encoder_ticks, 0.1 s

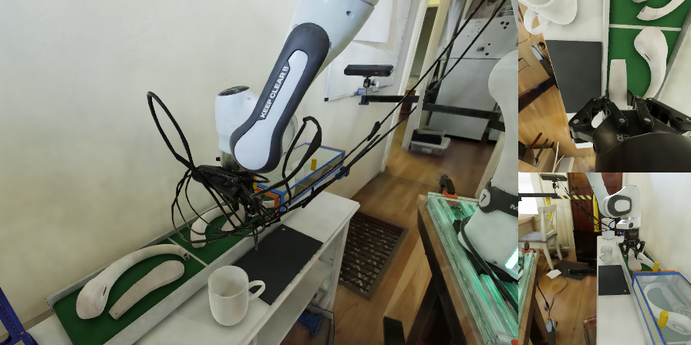R joints 30 39 -23 -120 13 156 107, 577 32 111, 2 -15 -99, 96 -27 6, 44. Camera 318 571 514, 33 -85 -42, -93 -36 0
2385,2486,1787,687,2194,3819,3264,44

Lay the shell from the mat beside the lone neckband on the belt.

2363,2557,1789,802,2200,3755,3275,4
